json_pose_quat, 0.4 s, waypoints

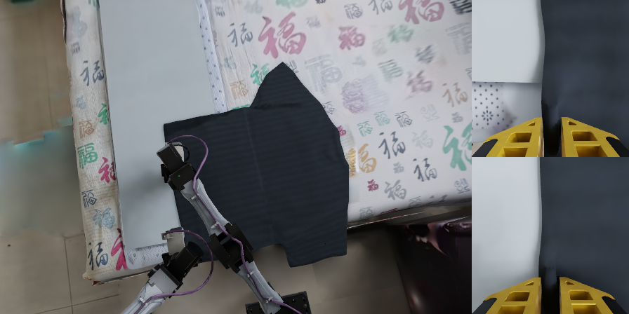R 541 -11 29, 31 30 -90, 1 -95 -31, 9. L 260 -11 49, 36 -10 -93, 1 -99 11, 9. Camera 285 -187 1200, 21 -5 -98, -20 -98 1
{"right": {"position": [0.541, -0.011, 0.029], "rotation": [0.156, -0.975, 0.018, -0.154], "gripper": 0.009}, "left": {"position": [0.260, -0.011, 0.049], "rotation": [0.053, 0.982, 0.017, 0.181], "gripper": 0.009}}

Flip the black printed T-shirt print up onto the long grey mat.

{"right": {"position": [0.573, 0.003, 0.074], "rotation": [0.334, -0.923, 0.094, -0.164], "gripper": 0.000}, "left": {"position": [0.294, 0.030, 0.083], "rotation": [-0.069, 0.979, -0.043, 0.189], "gripper": 0.000}}
